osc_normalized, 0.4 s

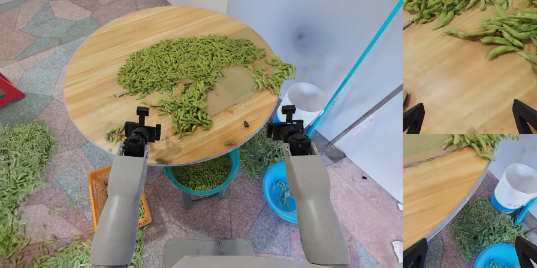R 601 -280 88, 80 -8 -60, 0 -99 14, 89. L 595 286 73, 78 8 -62, -3 -99 -16, 89. Base. Camera 161 59 795, 48 -1 -88, 0 -100 1

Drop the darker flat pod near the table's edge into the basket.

[0.000, 0.000, 0.000, 0.000, 0.000, 0.000, -0.98, 0.000, 0.000, 0.000, 0.000, 0.000, 0.000, -0.98, 0.120, -0.027, -0.033]
